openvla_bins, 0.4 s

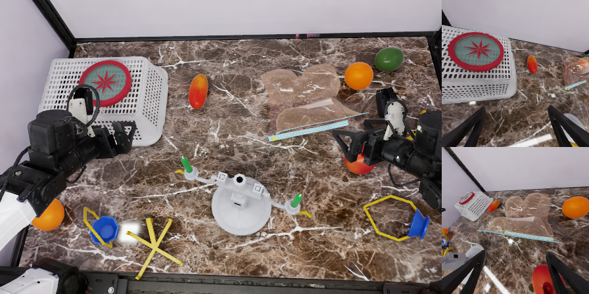R 290 -39 746, -51 -43 75, 86 -25 44, 95. L -241 -42 776, 33 -43 84, 92 -6 -39, 95. Camera 850, -7 -41 -91

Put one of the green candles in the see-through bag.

152 151 136 127 146 99 255 128 128 128 128 128 128 255
